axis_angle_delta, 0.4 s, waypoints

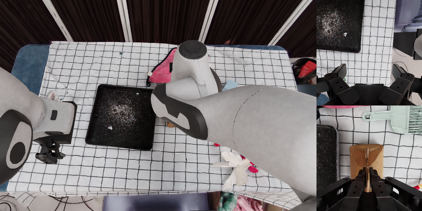R 506 -103 125, 0 0 -100, -2 -100 0, 6. L 322 250 293, -3 0 -100, -100 1 3, 85. Camera 193 -11 853, 38 -1 -93, -2 -100 1

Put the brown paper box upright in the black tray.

right position: -0.1 0.5 6.1; rotation: -0.27 0.13 -0.95 0.9; gripper: 0.0
